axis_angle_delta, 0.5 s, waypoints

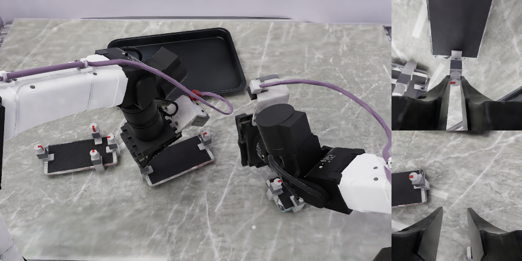R 286 -106 101, 82 27 -51, 32 -95 0, 36. L 254 108 71, 7 -11 -99, -86 -52 0, 14. Camera -116 2 711, 57 0 -82, 0 -100 0

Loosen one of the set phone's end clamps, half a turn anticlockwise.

right rotation: -0.48 -0.36 -0.80 0.1; gripper: 3.6
left position: 0.4 0.5 -1.0; rotation: 0.01 -0.02 1.00 70.1; gripper: 0.7
